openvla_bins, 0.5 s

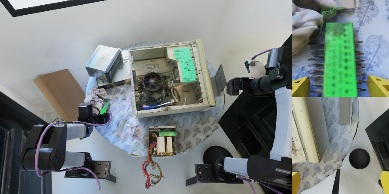R 389 -31 657, 0 7 100, 100 2 0, 93. L -253 95 936, 15 -20 97, 98 16 -12, 62. Camera 861, -1 -52 -85

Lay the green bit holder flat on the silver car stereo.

128 128 128 128 128 128 255 128 114 104 125 128 128 153
